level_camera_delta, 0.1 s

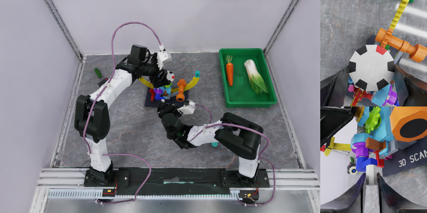R -22 823 467, -8 15 99, 55 83 -8, 15. L -5 765 579, 83 49 28, 32 -2 -95, 70. Camera 948, -4 88 48, 100 4 0

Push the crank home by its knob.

R499517496498497497485 L500500500500500500498
